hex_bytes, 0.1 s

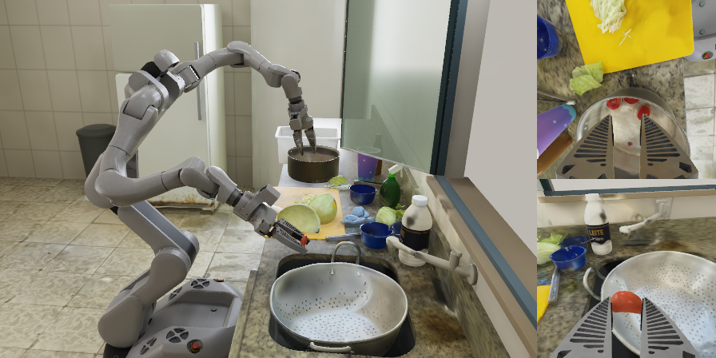R 106 679 1279, 82 55 -15, -20 4 -98, 49. L 178 612 2041, 25 96 11, -94 21 28, 48. Camera 920, 0 34 94, 100 0 0

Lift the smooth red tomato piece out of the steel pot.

80C82A8047D47EF81798C7C981581C7F680F835982
